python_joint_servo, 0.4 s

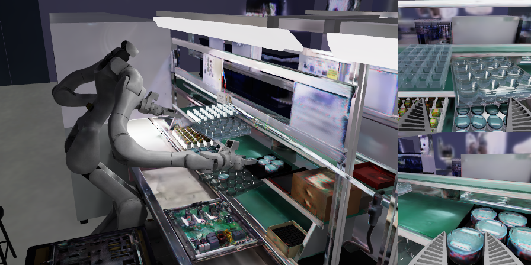R joints -88 -41 26 -108 39 -7 33, 506 -360 230, 86 42 -29, 44 -90 -1, 53. L joints 127 -4 -9 -164 -6 17 -6, 345 262 304, 94 1 -34, 1 -100 0, 119. Camera -308 -1707 937, 36 87 -34, 93 -38 0
right.servo_j([-1.536, -0.710, 0.453, -1.881, 0.674, -0.120, 0.578])
right.gripper.move(0.053)
left.servo_j([2.224, -0.065, -0.149, -2.864, -0.099, 0.293, -0.097])
left.gripper.move(0.119)

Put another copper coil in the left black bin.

right.servo_j([-1.526, -0.707, 0.436, -1.870, 0.663, -0.113, 0.573])
right.gripper.move(0.064)
